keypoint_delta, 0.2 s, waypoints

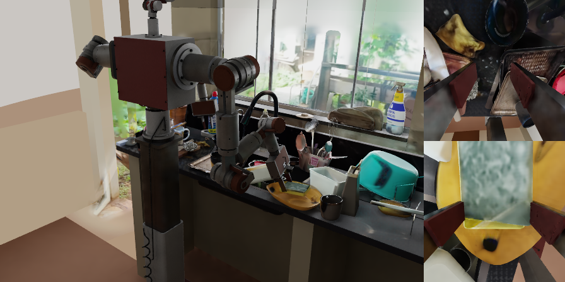R 336 795 1612, 37 93 -4, -43 13 -89, 73. L -22 723 2233, 17 98 -7, 91 -18 -38, 42. Base. Camera 867, 0 34 94, 100 0 0

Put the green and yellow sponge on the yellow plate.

R500503497498501495501499503 L500499500500500500501501500 B500500498
